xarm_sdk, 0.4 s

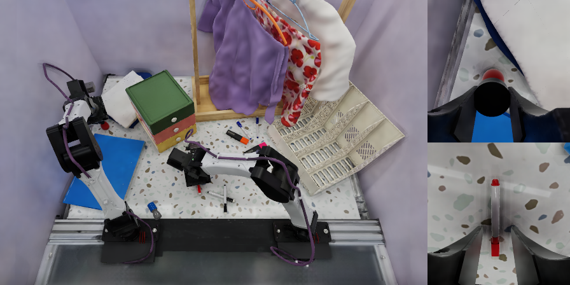R 191 72 16, 34 6 -94, 20 -98 1, 40. L 452 499 62, 52 18 -83, 35 -94 1, 39. Camera -167 11 968, 49 0 -87, 0 -100 0
right.set_servo_cartesian([191.1, 72.4, 16.4, 179.5, -20.5, 11.8])
right.set_gripper_position(389)
left.set_servo_cartesian([451.9, 499.2, 61.6, 179.4, -33.4, 20.7])
left.set_gripper_position(377)

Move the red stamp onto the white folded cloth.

right.set_gripper_position(393)
left.set_servo_cartesian([454.4, 499.8, 64.9, 179.5, -33.8, 20.5])
left.set_gripper_position(0)
